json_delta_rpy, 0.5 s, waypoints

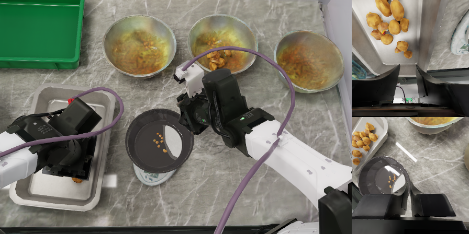R 307 -90 79, 44 56 -70, 67 -72 -16, 4. L 176 160 68, 15 -2 -99, -16 -99 -1, 46. Camera 3 -10 848, 37 -8 -93, -2 -100 8

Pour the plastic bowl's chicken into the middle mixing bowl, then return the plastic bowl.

{"right": {"position": {"x": -1.4, "y": 2.1, "z": -1.9}, "rotation": {"roll": 0.7, "pitch": 0.7, "yaw": 0.0}, "grip": 0.00}, "left": {"position": {"x": 0.1, "y": -0.1, "z": 0.2}, "grip": 0.57}}
